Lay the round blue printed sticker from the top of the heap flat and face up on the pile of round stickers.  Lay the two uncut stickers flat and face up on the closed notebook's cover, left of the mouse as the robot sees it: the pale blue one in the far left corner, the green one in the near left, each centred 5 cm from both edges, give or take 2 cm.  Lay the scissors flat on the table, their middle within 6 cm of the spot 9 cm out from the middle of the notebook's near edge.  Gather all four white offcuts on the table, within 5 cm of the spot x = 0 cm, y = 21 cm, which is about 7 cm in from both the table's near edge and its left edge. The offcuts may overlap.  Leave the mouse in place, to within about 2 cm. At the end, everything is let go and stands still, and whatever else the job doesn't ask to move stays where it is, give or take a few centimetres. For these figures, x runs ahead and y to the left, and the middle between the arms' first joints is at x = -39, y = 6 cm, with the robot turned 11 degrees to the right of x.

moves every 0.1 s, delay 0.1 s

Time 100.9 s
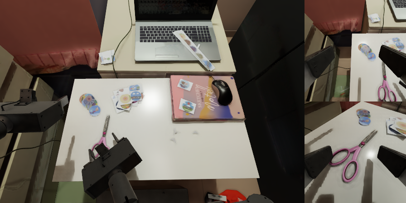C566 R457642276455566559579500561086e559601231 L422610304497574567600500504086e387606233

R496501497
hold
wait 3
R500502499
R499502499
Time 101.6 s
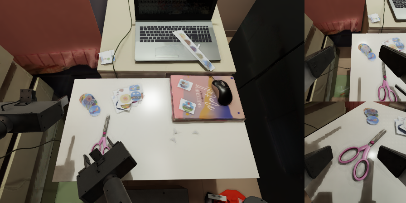C566 R453643272452567557576500564086e557601229 L422610304497574567600500504086e387606233

R499502499
R500502499
R499502499500499500500
R499502500
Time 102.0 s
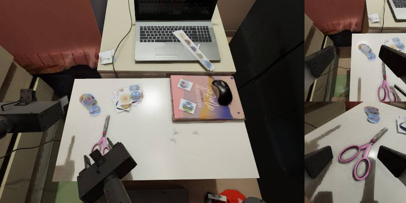C566 R453644271452567557576500565086e557601229 L422610304497574567600500504086e387606233

R499502499
R500502499
R500502499
R499502499500499500500
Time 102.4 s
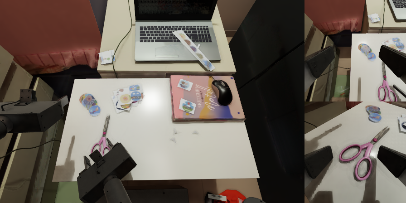C566 R453645271452567557576499565086e557601229 L422610304497574567600500504086e387606233

R499502499
R500502500
R500502500
R500502500
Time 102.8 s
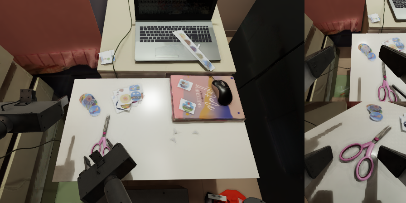C566 R453646270451567556575500566086e557602229 L422610304497574567600500504086e387606233

R500502501
R500502501
R500502500
hold
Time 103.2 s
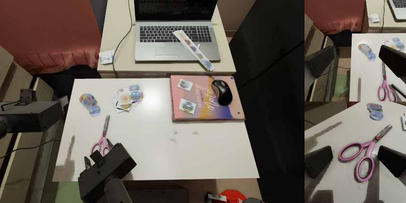C566 R453647271451567556575499566086e557602229 L422610304497574567600500504086e387606233

R500501500e502497503
R500500500
hold
hold
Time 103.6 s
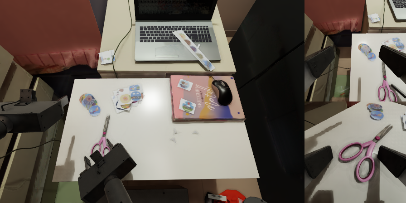C566 R452647271451567556575500566086e558601229 L422610304497574567600500504086e387606233

hold
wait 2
R500500500500500500460
R500500500500500500460
R500500500500500500460
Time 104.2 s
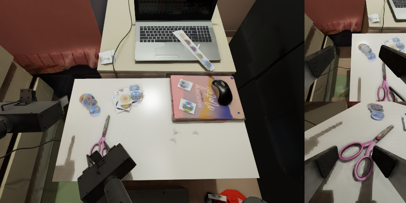C566 R452647270451567556575500566061e558601229 L422610304497574567600500504086e387606233

R500500500500500500460
R500500500500500500460
R500500500500500500460
R500476500
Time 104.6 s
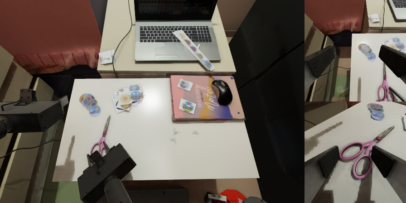C566 R452647270451567556575500566059e557600230 L422610304497574567600500504086e387606233

R500452500
R500445500
R499445500
R499469500
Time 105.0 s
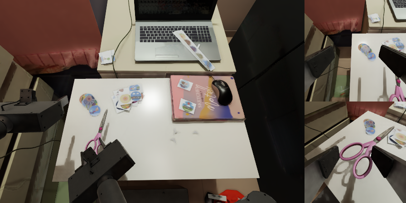C566 R453628271451567556575500566059e556594233 L422610304497574567600500504086e387606233

R500492501
hold
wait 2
R504501502500502500490e501502500
R514504507499507500490e503505499
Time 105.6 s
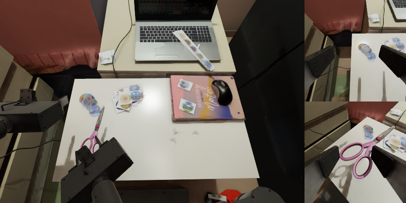C566 R452623271451567556575500566059e555590235 L422610304497574567600500504086e387606233

R528508512498512499490e506509498
R543512517497518499490e510514497
R555514519497523499490e512517496
R566515518498527499490e513519494
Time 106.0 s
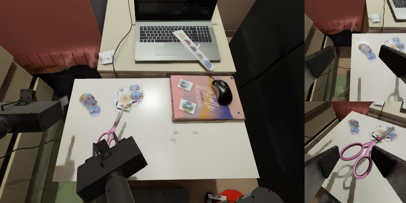C566 R467627277465569563588501547059e558594234 L422610304497574567600500504086e387606233

R575515516498531499490e515522492
R581515510498532499490e515522491
R586513503499533499490e517522490
R587511497501534499490e517521488
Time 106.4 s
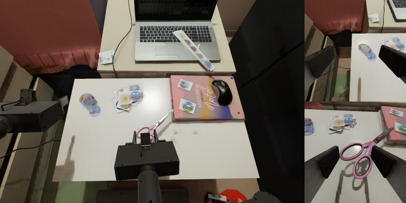C566 R500633283498571570600501502059e564603231 L422610304497574567600500504086e387606233

R582509489502533499490e515520487
R576506483502530498490e514518487
R567504481502527498490e513516488
R554502481502522498490e511512490
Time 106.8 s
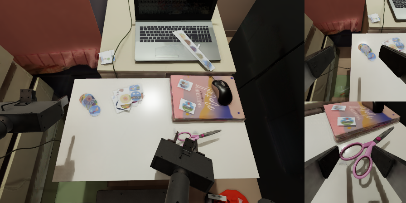C566 R534636278532569565590500456059e571611226 L422610304497574567600500504086e387606233

R540501484502516498490e509509492
R523500490502509499490e505505495
R509500496501504500490e502502498
hold
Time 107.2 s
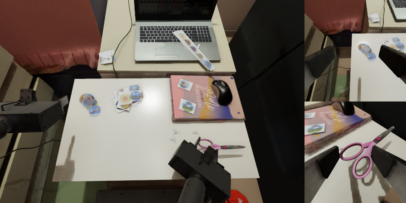C566 R549637273546566559579500438059e574614223 L422610304497574567600500504086e387606233

hold
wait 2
R500506500
R500512500
R500514500
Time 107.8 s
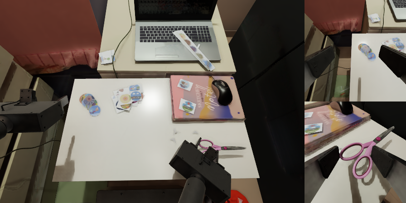C566 R550638272547567558578500437059e574615223 L422610304497574567600500504086e387606233

R500514500
R500514500
R500514500
R500510500
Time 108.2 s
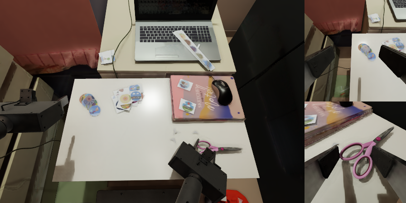C566 R550644272547567558578500437059e576617221 L422610304497574567600500504086e387606233

R500503500500500500514
R500500500500500500512
R500500500500500500507
hold
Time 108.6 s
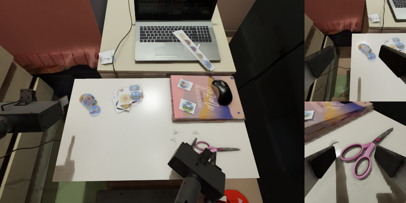C566 R550646272547567558578500437073e576617220 L422610304497574567600500504086e387606233

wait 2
R499488503
R499476507
R498473508
R498472508
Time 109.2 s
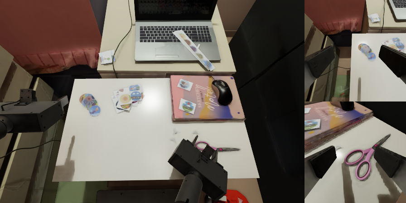C566 R549640275547566558578500437072e575615223 L422610304497574567600500504086e387606233

R498472508500500500460
R498472509500500500460
R498473509500500500481e495480517
R498473508500499500494e496479517
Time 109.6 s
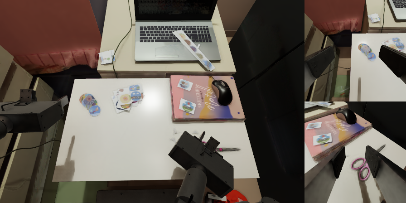C566 R548628278547566558578500437034e571609228 L422610304497574567600500504086e387606233

R499484504
R499496501
hold
hold
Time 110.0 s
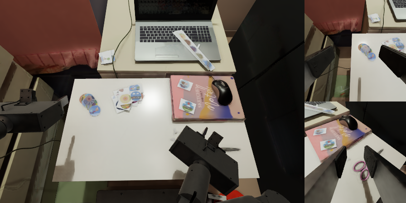C566 R548622280546566559578500438031e570604232 L422610304497574567600500504086e387606233

hold
R501502502499503502500e500499501
R505507509498511508500e500497503
R509513515497520515500e500495505
R511520517494527521500e500493506
R509526516491532524500e500491507
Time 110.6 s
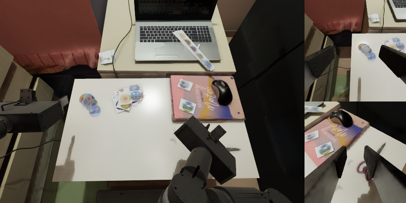C566 R551627284547576545562509422031e570603233 L422610304497574567600500504086e387606233

R503530511489534526500e499490508
R495531504489532525500e500492506
R489528499488529522500e499493505
R487521496489522517500e498495504
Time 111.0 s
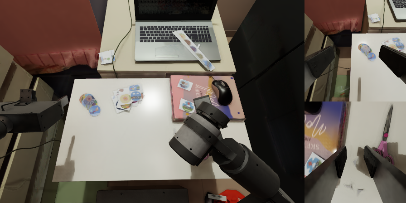C566 R551640287529595511513508401031e570599236 L422610304497574567600500504086e387606233

R489512496493513511500e499497502
R495504499498505504500e500500501
hold
hold
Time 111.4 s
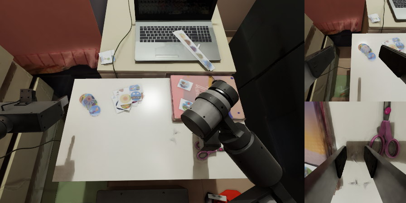C566 R548644286517599499495500400031e570598237 L422610304497574567600500504086e387606233

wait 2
R500501500
R499502500
R499502500
R498502500
R498502500500499500500e508497504
